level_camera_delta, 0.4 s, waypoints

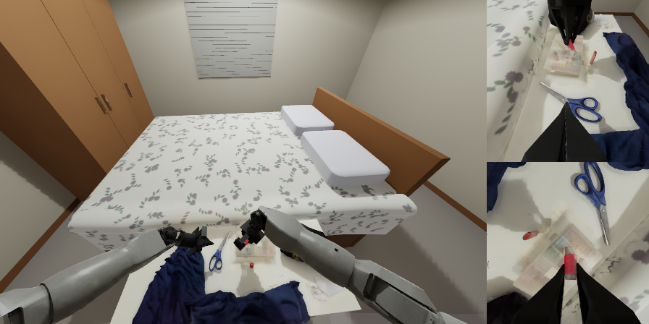R 19 780 331, -24 97 -5, -70 -14 70, 19. L -159 775 312, 78 62 11, 14 1 -99, 0. Base. Camera 879, 0 64 77, 100 0 0

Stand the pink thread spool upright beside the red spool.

R489503459532479477495 L500500500 B500500500
